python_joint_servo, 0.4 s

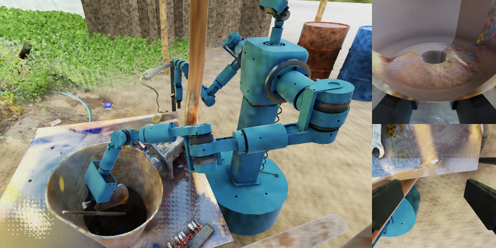R joints 129 -87 73 105 19 -139 -154, 384 -422 132, 1 -1 -100, 1 -100 1, 72. L joints 8 92 31 -22 -84 54 108, 793 354 141, 48 28 -83, -56 83 -5, 24. Camera 476 858 835, -9 -82 -56, -99 11 0
right.servo_j([2.249, -1.520, 1.271, 1.828, 0.330, -2.434, -2.693])
right.gripper.move(0.072)
left.servo_j([0.136, 1.599, 0.544, -0.379, -1.465, 0.946, 1.888])
left.gripper.move(0.024)

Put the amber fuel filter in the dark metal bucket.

left.servo_j([0.137, 1.605, 0.535, -0.375, -1.462, 0.951, 1.891])
left.gripper.move(0.000)
